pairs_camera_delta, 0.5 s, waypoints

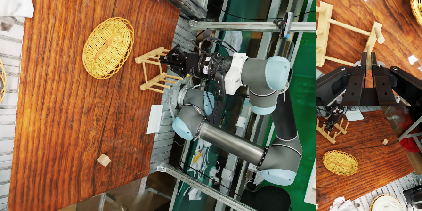R 20 -167 767, -78 -24 58, -31 -65 -69, 10. Camera 578, 78 23 -58

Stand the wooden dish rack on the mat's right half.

position x=-9 y=-2 z=+6 rotation rx=+0.3 ry=-0.2 rz=+0.4 grip=+30
